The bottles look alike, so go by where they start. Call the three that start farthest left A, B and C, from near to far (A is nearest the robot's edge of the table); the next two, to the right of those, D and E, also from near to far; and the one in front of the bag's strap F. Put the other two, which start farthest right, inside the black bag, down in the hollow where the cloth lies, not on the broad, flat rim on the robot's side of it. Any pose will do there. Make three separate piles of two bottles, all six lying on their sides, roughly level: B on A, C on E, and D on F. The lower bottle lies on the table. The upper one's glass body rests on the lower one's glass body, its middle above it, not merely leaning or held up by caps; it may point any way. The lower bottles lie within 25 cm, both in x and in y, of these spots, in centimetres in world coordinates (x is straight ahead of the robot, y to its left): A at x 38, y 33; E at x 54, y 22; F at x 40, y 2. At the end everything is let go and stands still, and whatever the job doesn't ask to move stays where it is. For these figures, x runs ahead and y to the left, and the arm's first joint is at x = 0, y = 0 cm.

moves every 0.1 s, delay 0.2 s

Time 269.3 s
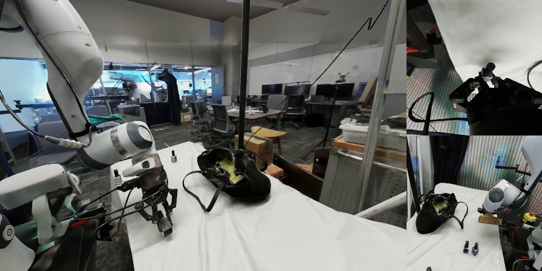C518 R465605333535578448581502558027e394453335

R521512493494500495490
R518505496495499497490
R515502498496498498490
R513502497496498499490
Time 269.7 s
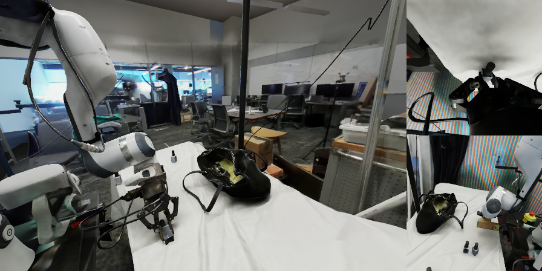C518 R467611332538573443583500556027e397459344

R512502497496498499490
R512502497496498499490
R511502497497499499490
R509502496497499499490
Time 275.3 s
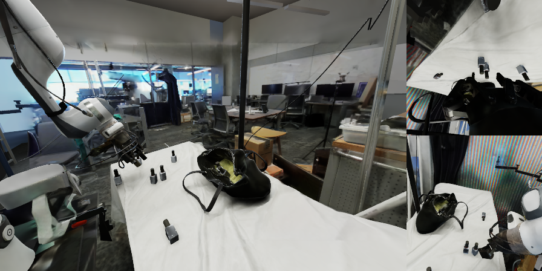C518 R422586405557582497504501600065e373446328

R500498499
R499498499
R499498499
R499498499
R500498498
R500498498
R500498498
R500498498
R500499498
R500499498
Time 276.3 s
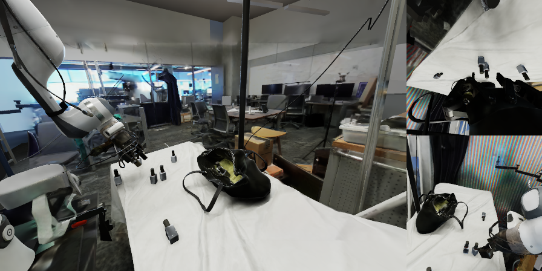C518 R422586405557582497504501600065e373446328

R500500497
R500500497
R500500498
hold
hold
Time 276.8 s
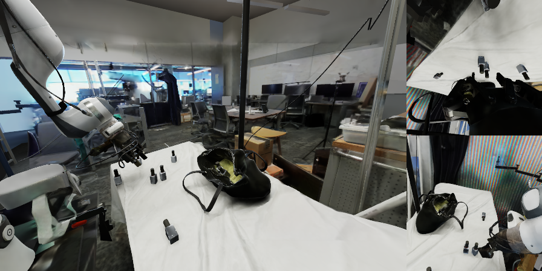C518 R422585405557582497504500600065e373446328

hold
R507509499500501500483
R514519498500503500483
R521529498500503500486
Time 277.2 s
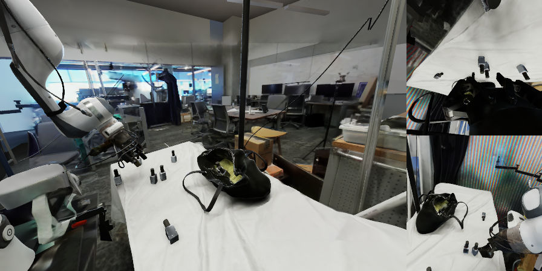C518 R422585404557582497504500600064e373446328

R526538500501502500495
R525540504
R522538507
R515529510
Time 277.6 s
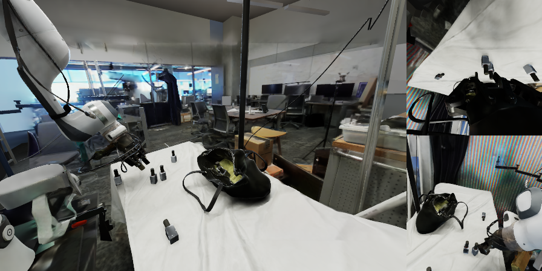C518 R427590401557582495506502600048e375447331

R509520512
R504513512
R502510511
R502509510
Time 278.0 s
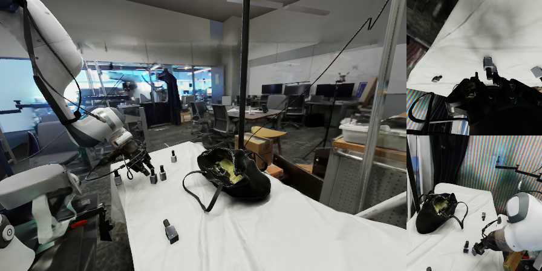C518 R431596401557582494507502600048e377450337

R501509509
R502508507
R502507504
R501504503
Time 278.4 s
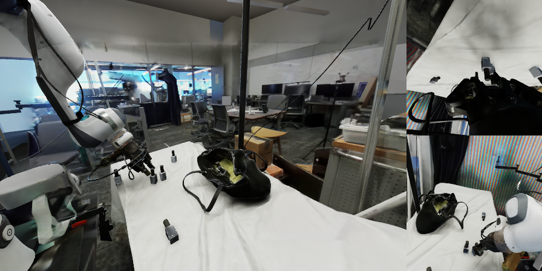C518 R431597402557582496507501600048e378450339

R500501502
hold
R499498500
R499498499
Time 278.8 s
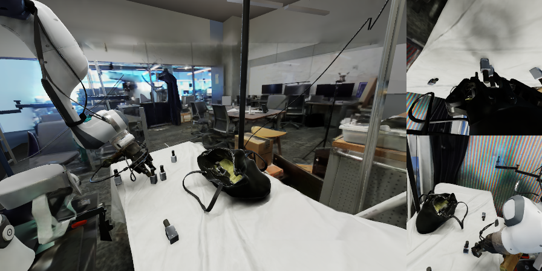C518 R432599403557582496507500600048e378452341

R499498498
R499498498
R499498498
R499498498
R500498498
R500498498
R500498498
R499498498
R499498498
R499499498
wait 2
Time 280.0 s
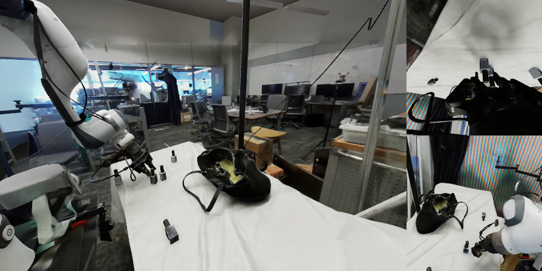C518 R432599404557582496507500600048e378451341

hold
hold
hold
R501500500499500500460
R501500500499500500460
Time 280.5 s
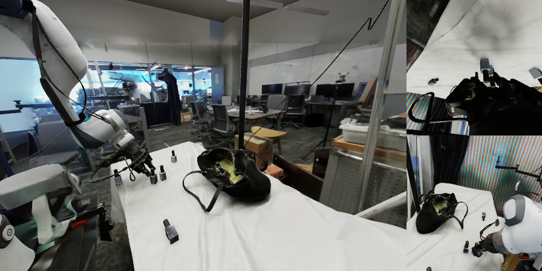C518 R432599403556582496507500600048e378451340

R501500500499500500460
R501500500499500500465
R501500500499500500475
R501500501499500500484
